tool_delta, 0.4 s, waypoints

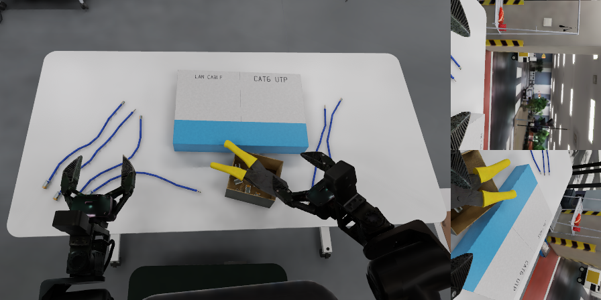R 188 711 278, -47 51 72, 79 -11 60, 84. L -240 703 300, -2 0 100, 100 -5 2, 95. Camera 862, 6 92 40, 100 -6 0

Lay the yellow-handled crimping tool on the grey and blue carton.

R489471502538465478501
